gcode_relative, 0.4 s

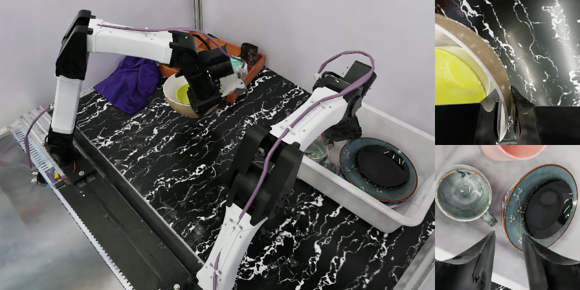R 514 -263 170, 53 16 -83, 71 -62 34, 33. L 361 97 119, 37 4 -93, -43 -88 -21, 9. Camera -109 -472 823, 45 48 -76, 73 -68 0

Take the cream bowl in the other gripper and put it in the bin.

T1 G91 G1 X-15.4 Y17.0 Z22.1 A3.3 B1.3 C0.8 S32.9
T2 G91 G1 X-26.6 Y-24.0 Z27.8 A0.0 B-0.3 C-10.0 S0.0
